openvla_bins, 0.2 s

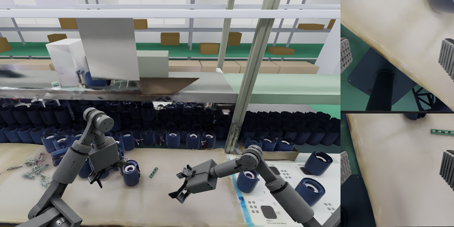R 18 293 656, -64 48 60, 36 -51 78, 81. L -246 277 679, -1 84 54, 77 -34 54, 81. Base. Camera 790, 0 -84 -55

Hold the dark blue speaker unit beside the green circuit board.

128 128 128 128 128 128 255 128 128 128 128 128 128 255 136 127 128
